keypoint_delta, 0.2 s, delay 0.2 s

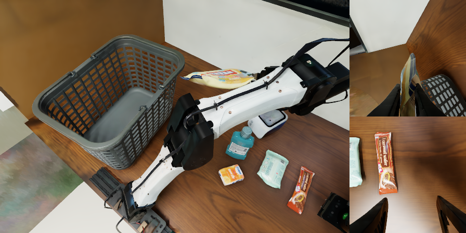R 430 597 125, 33 86 39, 76 0 -64, 56. L 231 416 441, -20 46 87, -2 88 -47, 17. Camera 727, 0 80 59, 100 0 0

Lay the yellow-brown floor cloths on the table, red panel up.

R500500500503500497496500503 L530572546489498495476530478
